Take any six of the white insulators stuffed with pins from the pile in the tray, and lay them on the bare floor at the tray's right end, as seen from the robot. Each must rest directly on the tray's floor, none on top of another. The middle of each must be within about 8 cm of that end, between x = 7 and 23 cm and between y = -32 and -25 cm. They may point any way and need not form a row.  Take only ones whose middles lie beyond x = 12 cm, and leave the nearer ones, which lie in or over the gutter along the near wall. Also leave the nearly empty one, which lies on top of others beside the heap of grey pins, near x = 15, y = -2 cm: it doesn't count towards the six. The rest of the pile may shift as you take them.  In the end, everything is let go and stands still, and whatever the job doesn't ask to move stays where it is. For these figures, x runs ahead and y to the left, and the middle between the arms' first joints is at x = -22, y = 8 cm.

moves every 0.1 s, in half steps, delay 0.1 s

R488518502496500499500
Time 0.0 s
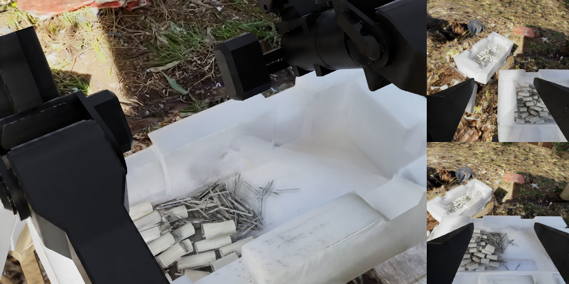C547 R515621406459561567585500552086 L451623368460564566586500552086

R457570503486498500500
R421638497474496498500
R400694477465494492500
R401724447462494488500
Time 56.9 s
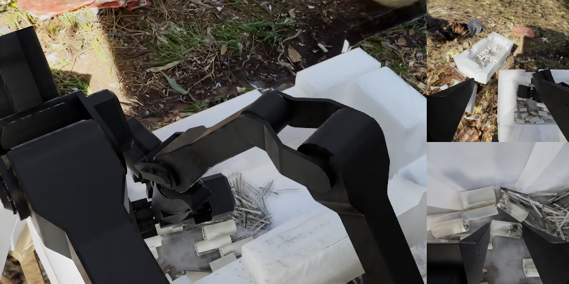C547 R482709406486594531594503534039 L451623368460564566585500552086

R503470492
R505482497
R508482499
R510478502
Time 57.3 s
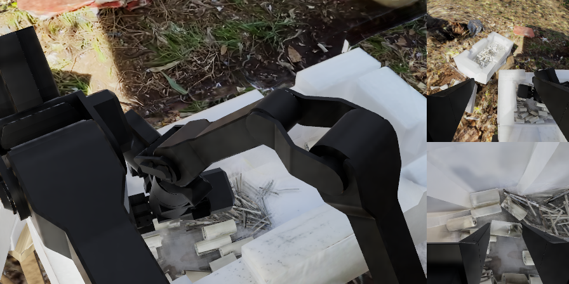C547 R482705405484594531594504535039 L451623368460564566585500552086

R513472504
R513472506
R512476504
R508490501
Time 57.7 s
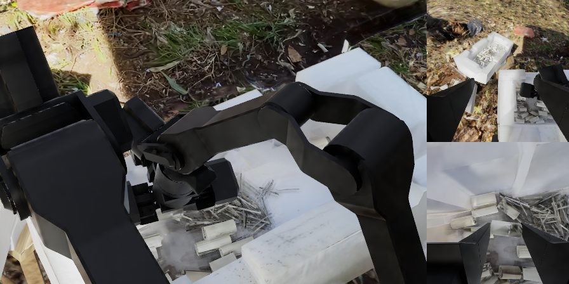C547 R483699406484594531594504534039 L451623368460564566585500552086

R506498501
R504502499
R504502499
hold
R504500501
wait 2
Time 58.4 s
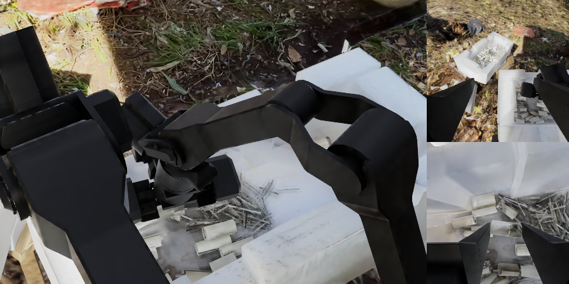C547 R483698406484594531594504534039 L451623368460564566585500552086

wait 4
R509502506500500498490
R527502519503498494490
R555502537506498491490
R583504552506496487490
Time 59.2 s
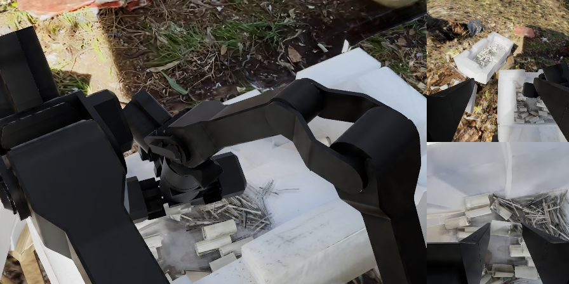C547 R487699408487594532594501535039 L451623368460564566585500552086

R606502560507496483490
R626504561506494479490
R641504556504494476490
R650504547502494476490
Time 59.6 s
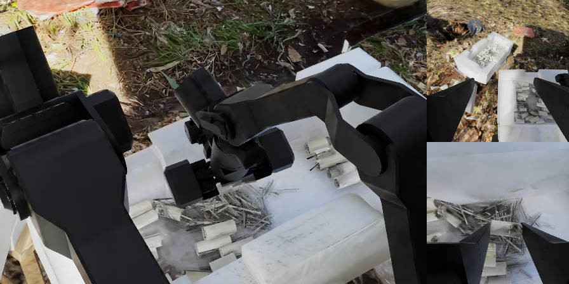C547 R510699420497594535592489538039 L451623368460564566585500552086

R652504537500494476490
R650504525498494475490
R642504511496494477490
R625504502495496481490
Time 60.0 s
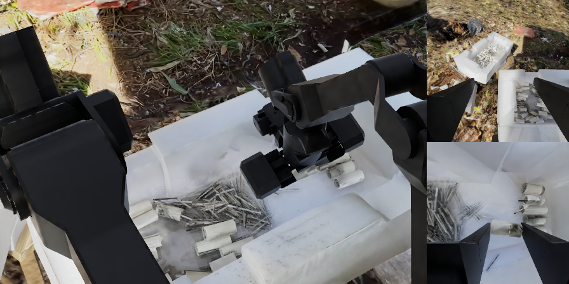C547 R536700426509593535588476541039 L451623368460564566585500552086

R602504497495496483490
R576502492496498487490
R545500495497498491490
R516500499
